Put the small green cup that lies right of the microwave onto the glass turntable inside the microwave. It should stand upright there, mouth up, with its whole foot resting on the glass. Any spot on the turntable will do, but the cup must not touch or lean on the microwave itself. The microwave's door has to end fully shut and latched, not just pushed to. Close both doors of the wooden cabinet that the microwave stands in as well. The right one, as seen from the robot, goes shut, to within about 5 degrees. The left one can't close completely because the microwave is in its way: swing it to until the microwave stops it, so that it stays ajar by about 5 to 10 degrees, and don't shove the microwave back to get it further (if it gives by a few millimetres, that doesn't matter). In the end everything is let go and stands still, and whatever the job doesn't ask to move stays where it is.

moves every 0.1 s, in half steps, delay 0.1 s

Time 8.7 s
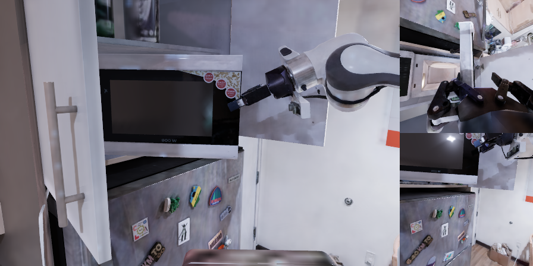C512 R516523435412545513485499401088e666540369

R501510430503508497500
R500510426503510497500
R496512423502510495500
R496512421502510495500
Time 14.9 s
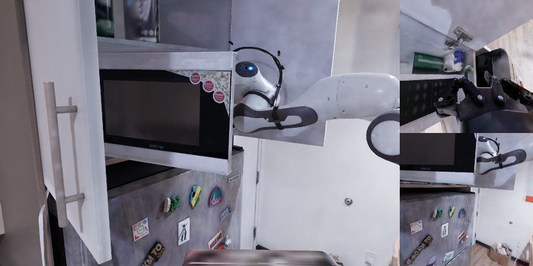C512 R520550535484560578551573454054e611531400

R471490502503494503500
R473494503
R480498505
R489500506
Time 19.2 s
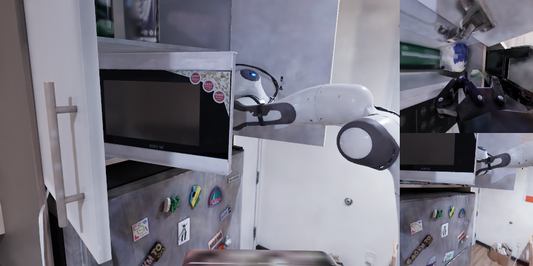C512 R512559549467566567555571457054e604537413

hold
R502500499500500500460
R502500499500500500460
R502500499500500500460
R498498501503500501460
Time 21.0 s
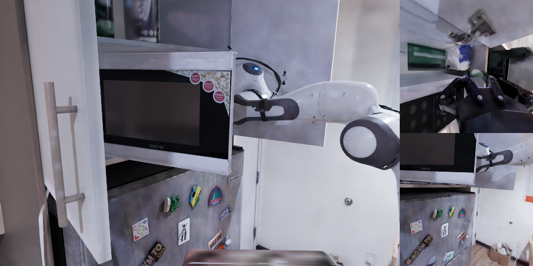C512 R513551547466564568555573459041e605536411

R517494477494500496490
R513508483494500496490
R512512485494502496490
R512512487494502496490
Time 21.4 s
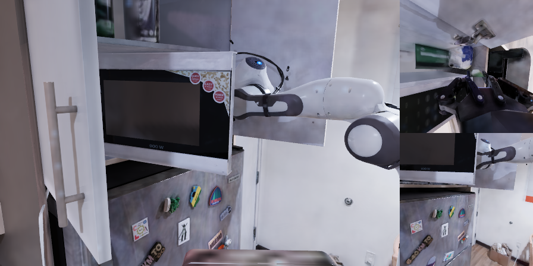C512 R513548545465564568555573459041e606535409

R512508487
R511504488
R507500489
R506500492
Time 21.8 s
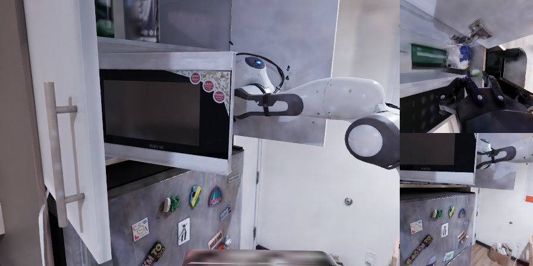C512 R515549544467566567555571457041e606535409

R502502493
R501502496
hold
hold
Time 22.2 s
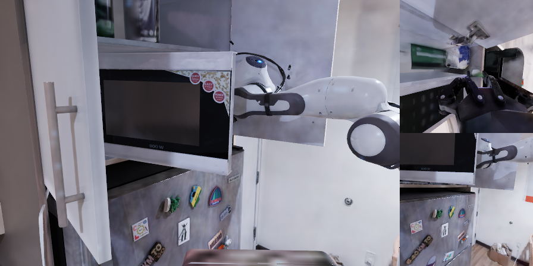C512 R515549543467566567556571457041e607535408

hold
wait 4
R494488494492508513490
R488476483485514524490
R480464473478520535490
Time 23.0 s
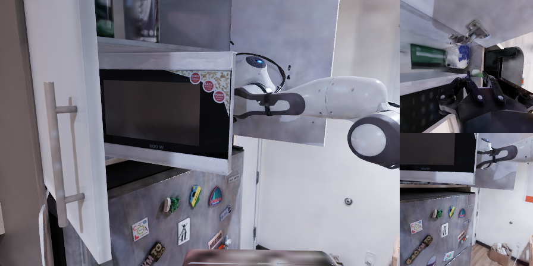C512 R515549542466567567553572455040e607534408

R476458468473522539490
R473456465470524542490
R471456466470524542490
R463460460470524542490
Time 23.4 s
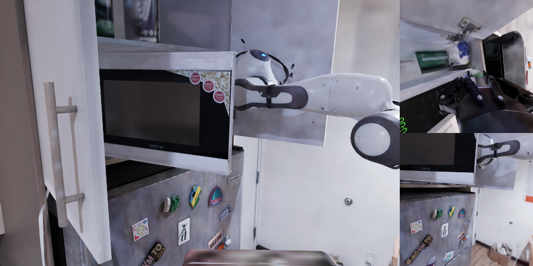C512 R512544537461567563534574442040e608534406

R454464454470524542490
R443470446470524540490
R436476438470524540490
R433478435470524540490
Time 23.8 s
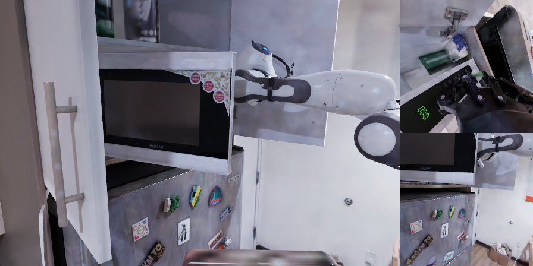C512 R506539530454566559511570430040e608533404

R434478432470524542490
R436480431470524542490
R436480431470524542490
R436480431471524544490
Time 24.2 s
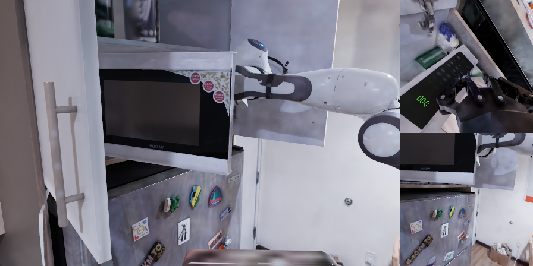C512 R496536519448565555489559420040e607533402

R436482431473526543490
R436482433473526543490
R436484433473526543490
R438484437475524543490
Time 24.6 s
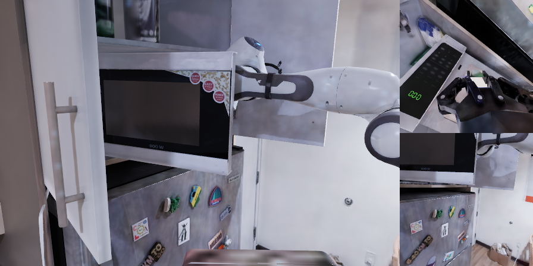C512 R486533508441562552468542415040e608532399

R438484439476524540490
R435488453477524538490
R428490464480522534490
R417496487483520529490
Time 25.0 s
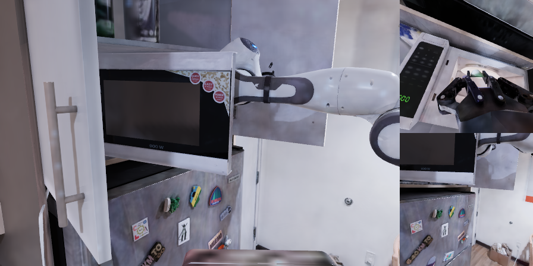C512 R476530498435556551452522415040e607532397

R405500506486518526490
R420502519492512520490
R411500535495510517490
R405500548496508514490
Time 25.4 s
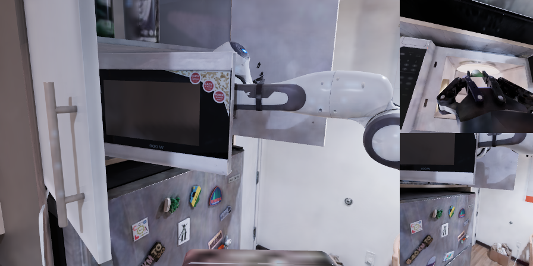C512 R466531494433554551444510418040e603533399

R403496551496508514490
R395498556498508513490
R389502560498508511490
R397502557500506511490
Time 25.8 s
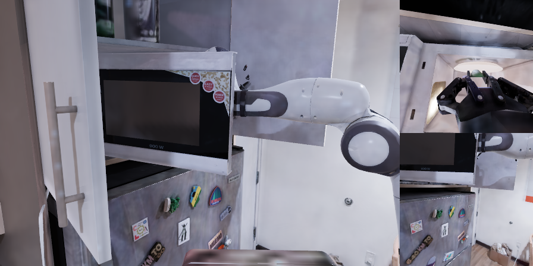C512 R455533498432552552442504419040e594538405

R403510557499506509490
R414514557500506506490
R437510550499506504490
R448514546501506504490
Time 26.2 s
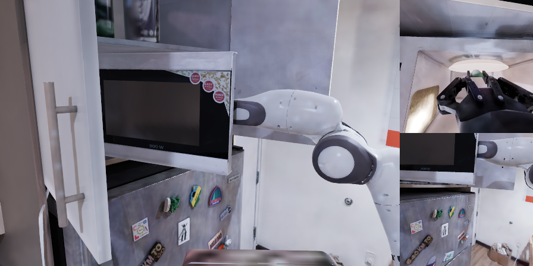C512 R443535503431550551441500419040e582547412

R458518542503506503490
R464520538503504503490
R473516533
R478516529
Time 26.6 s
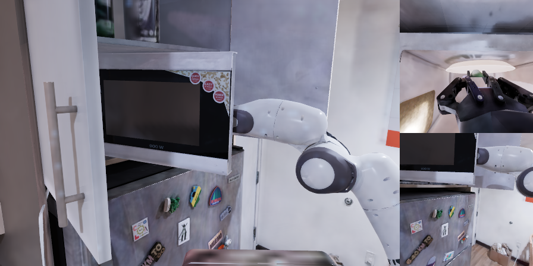C512 R438538506430550552440499420040e576555416

R483514525
R486516522
R488514521
R490516520
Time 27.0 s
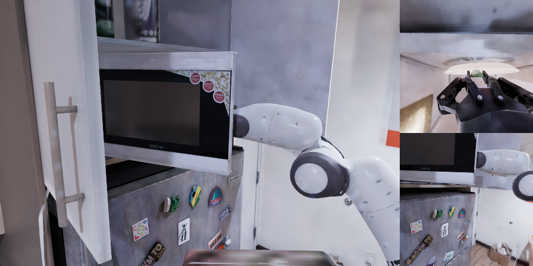C512 R436540508430549552440499420040e573558417

R492518520
R494518519
R493512517
R495508517
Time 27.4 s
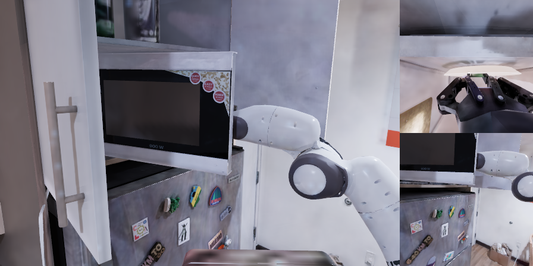C512 R435542508430550552440499420040e573558418

R495508517
R495508517
R495508517
R495508517
R496508514
R497508510
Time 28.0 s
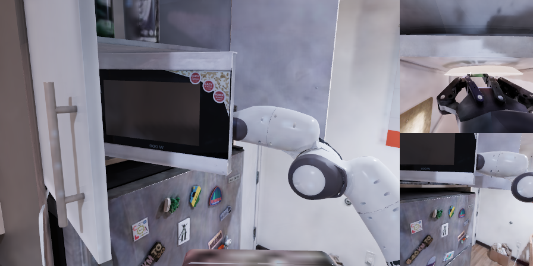C512 R435542509430549553440500420040e572559418

R496508508
R497508503
R499508503
R500508500
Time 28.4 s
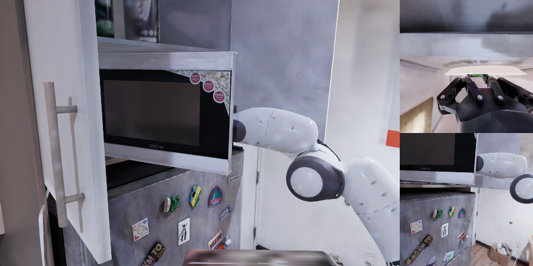C512 R435542510430547554439500421040e572560418

R501510497
R501510497
R501508497
R501508497
R501508497
R501508497
R501508497
R501508497497500497518
R501508497497500497518
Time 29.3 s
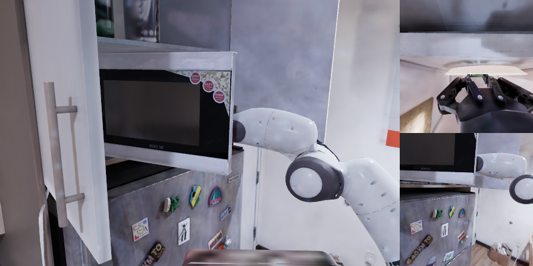C512 R435542511430547554439500421040e571560418

R501508497499500496518
R501504497499500498511
R503502501
hold
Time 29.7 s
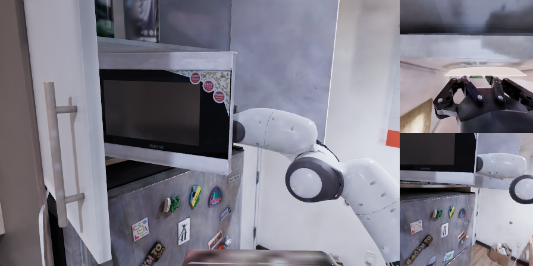C512 R434543510431548553439500421058e571560418

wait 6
R518484490
R534466477
R557448463
R577432448
R595420439
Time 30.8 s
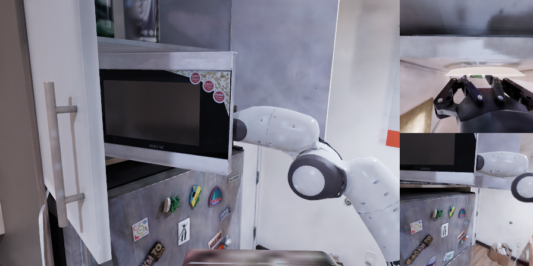C512 R436542509431549553439501421058e574557417

R607420435499500503500
R612426433
R588446444
R585454441
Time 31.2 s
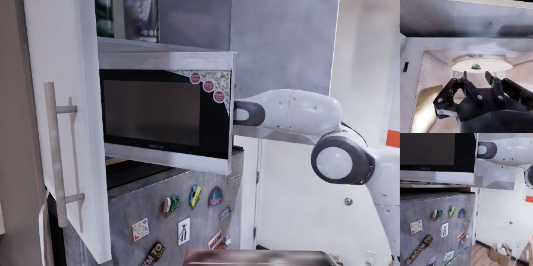C512 R448534504433551554438501422058e584546411

R586456436499498504500
R591452434500496506500
R577454441500496506500
R584456437501496508460
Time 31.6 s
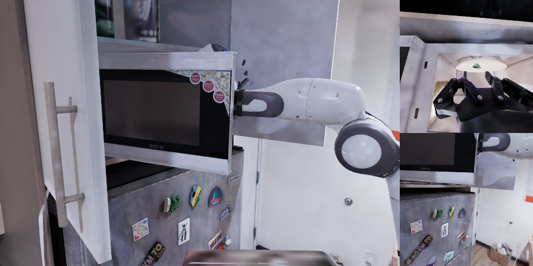C512 R458530499434553554437502422058e594538404

R587460434501496508460
R596462428503494508460
R580464438503494508460
R586468436505494507464
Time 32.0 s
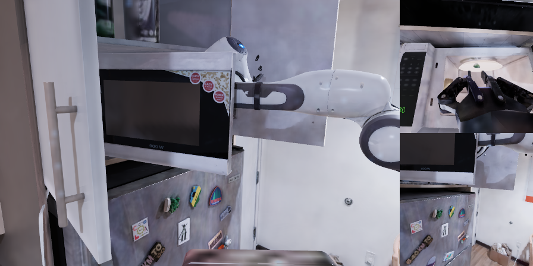C512 R468527493435554554436500423031e603533398

R590474435504492505474
R597476432506492504483
R581476442506492506492
R587476440506494506500
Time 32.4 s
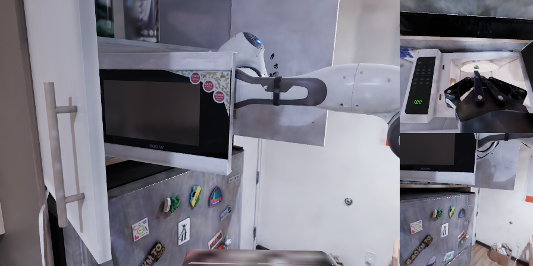C512 R478526488435555553437500423000e613530391

R588478437506494506500
R596480435506494506500
R581478442506492506500
R587480440506492506500
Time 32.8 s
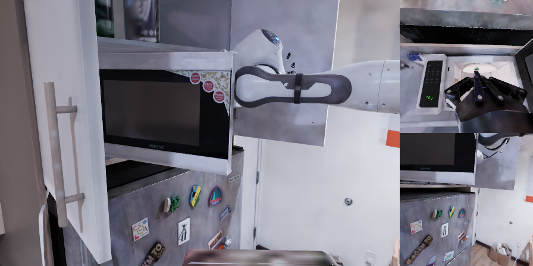C512 R489526482436555553436499423000e623528384

R590480437506492506500
R595482433506494506500
R580482438506494506500
R583484435506492504500
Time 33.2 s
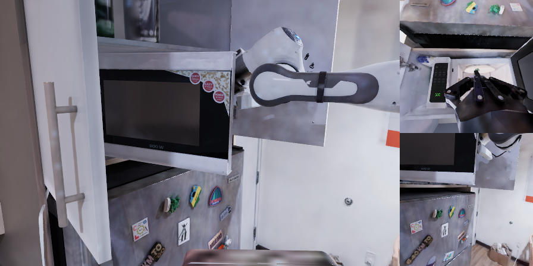C512 R500525478435555553436499423000e632528377

R586486432505492502500
R594486429505492502500
R579486434505492502500
R579486430505492502500
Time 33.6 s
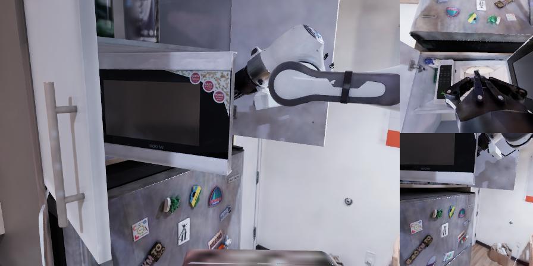C512 R511525472436555553436499423000e641530370

R580488426505492502500
R584488420505492502500
R570488429506492504500
R572488426506492504500
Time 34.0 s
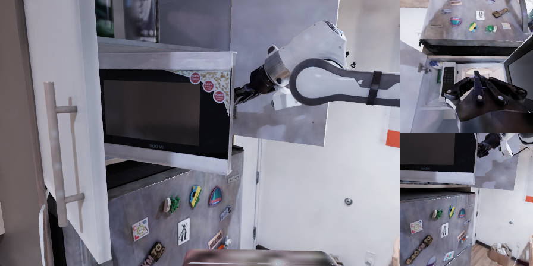C512 R522525466436556553436500423000e649534363

R572490422503494503500
R579490415503494503500
R564488427505494502500
R564488423506494504500
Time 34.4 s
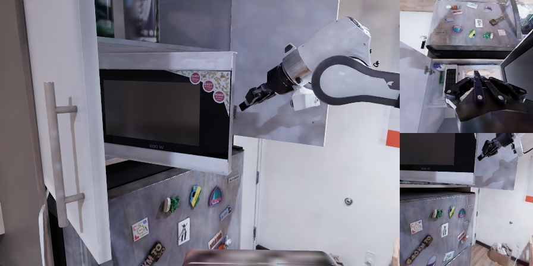C512 R532525458437557553436499423000e657539357

R565490418505494502500
R568490411505496502500
R555490421505496502500
R555490415505496502500
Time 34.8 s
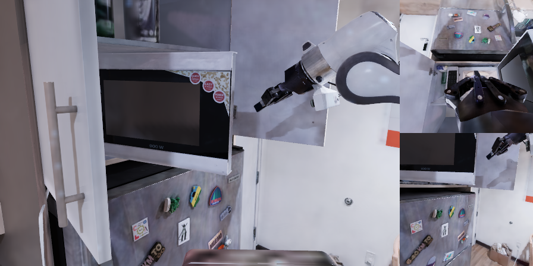C512 R541525450438558552436500423000e664545351

R554492411
R555492409503498503500
R544492396
R530492386502500506500
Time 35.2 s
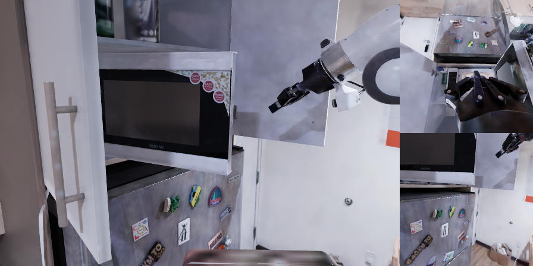C512 R549524441438559552436501423000e670551346

R517494397504500505500
R494494398504502505500
R476496400504502505500
R464496402504502505500
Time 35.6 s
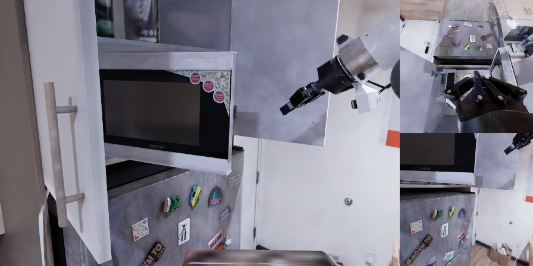C512 R552524427439560552436500424000e673557341

R458496403504502505500
R456494403504502505500
R456490405504502505500
R456486403504502505500
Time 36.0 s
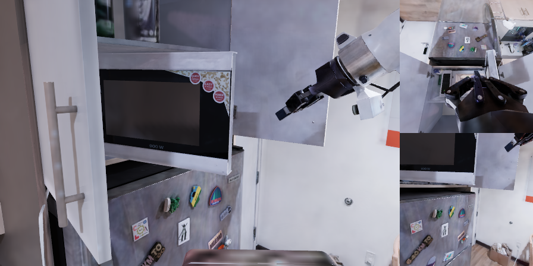C512 R545525414439560552435500424000e673559339

R456484403504502505500
R457484407504502505500
R467484429504502505500
R470484438504502505500
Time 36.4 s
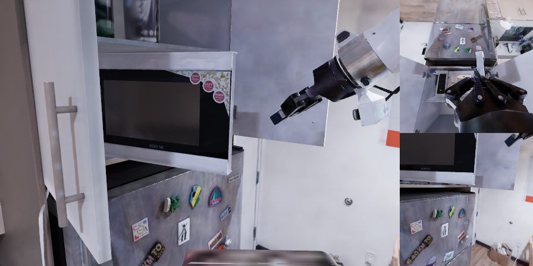C512 R539526402439559553434500424000e671559336

R473484446
R471484449
R472484450
R474486456
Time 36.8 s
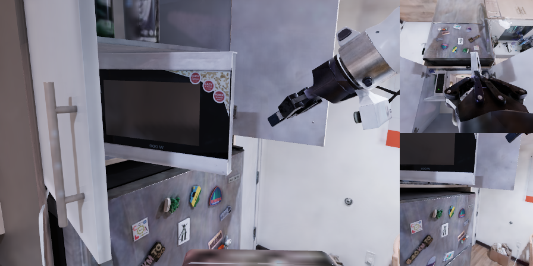C512 R537526396439559553434500425000e670560334

R475486460
R475486464
R475486464
R475486464
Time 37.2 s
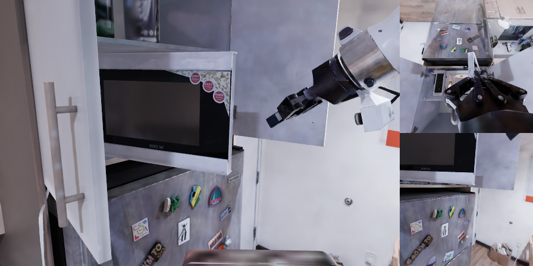C512 R535525393439559554434500425000e669560334

R476486466
R477488472
R481488477
R483488481
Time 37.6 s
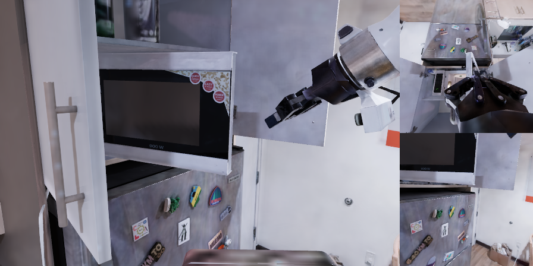C512 R534525390439558554433500425000e668560333

R483488481
R485488480
R485488480
R487488486
R491490493
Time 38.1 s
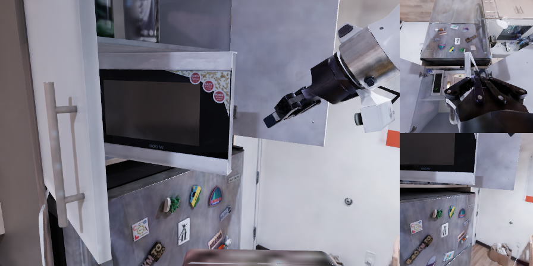C512 R533525389439558554434499425000e667560332

R495494498
hold
hold
hold
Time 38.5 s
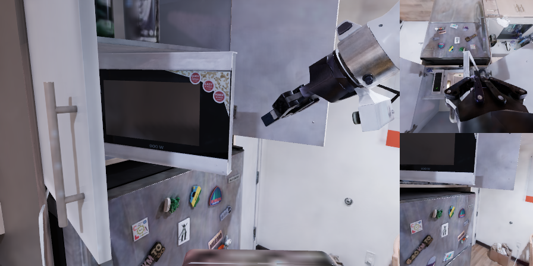C512 R532524388439558554433499426000e665560331

hold
R474500511
R447500523
R447500523
R428502529
R416500532
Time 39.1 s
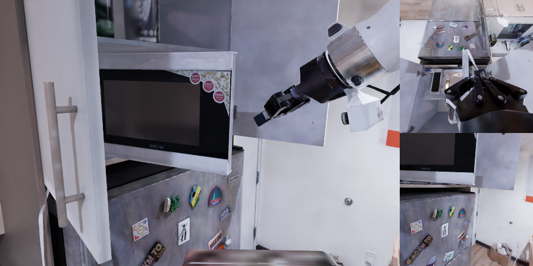C512 R527524390439557554434500425000e663557332

R432496524
R424496524
R418494526
R434494519
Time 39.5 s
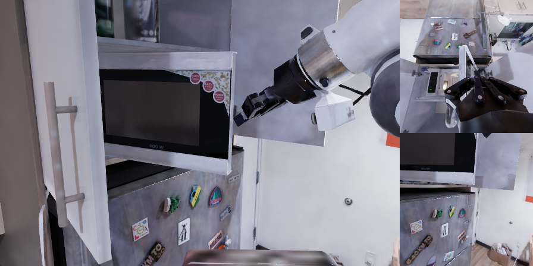C512 R518525394439558554434500425000e657552333

R446494521
R461494522
R479494526
R493494530
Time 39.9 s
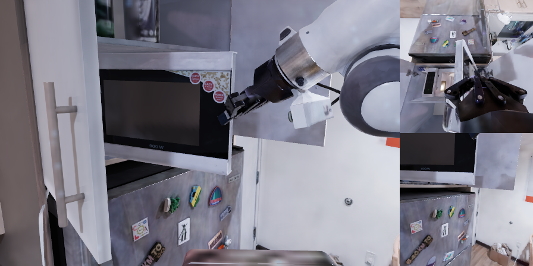C512 R511525398439558553434500425000e651548335

R505494532
R514494535
R523496553
R529500572
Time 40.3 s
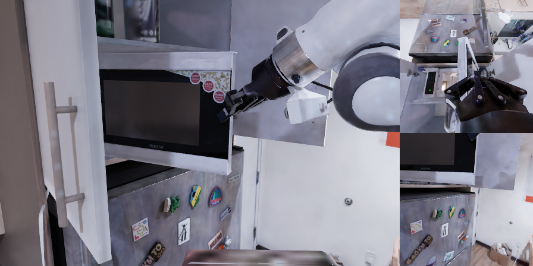C512 R511524403439558553434499425000e651547336

R527506571
R528508579
R526510582504496501500
R525512584505496502500
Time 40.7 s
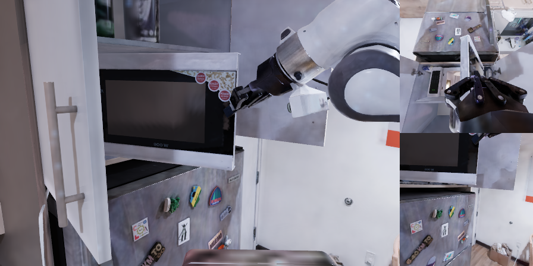C512 R516523414439558554433499426000e651546337

R523512590505494502500
R521514590504494501500
R516514588504494501500
R509514588504494501500
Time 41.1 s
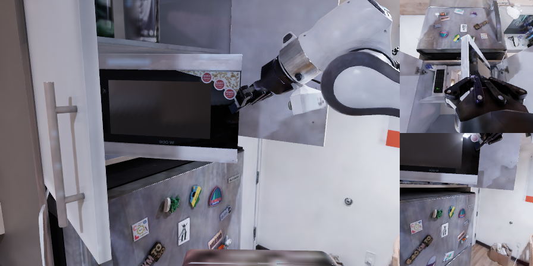C512 R520523428438557555433499425000e652544340

R504514590504494501500
R499514589504494501500
R496514591504494501500
R489514591504494501500
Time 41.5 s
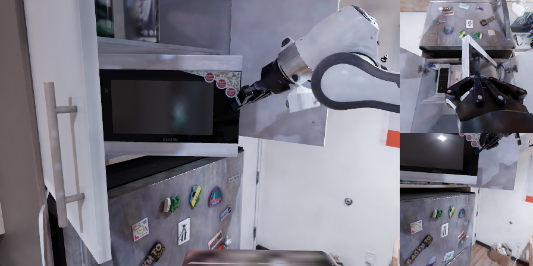C512 R523523442437555555434499425000e651541345

R486512587503494501500
R480510588503494501500
R473506588502492499500
R469502587502492499500
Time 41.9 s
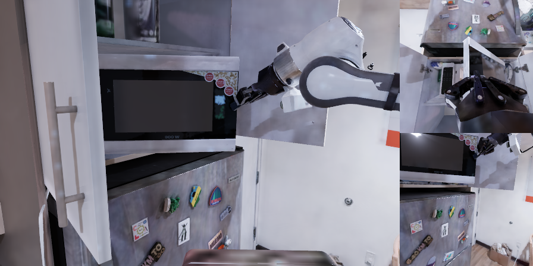C512 R523524457437554555434499425000e648537351

R461500588503492501500
R455500590503492501500
R450500587503492501500
R445500585503492501500
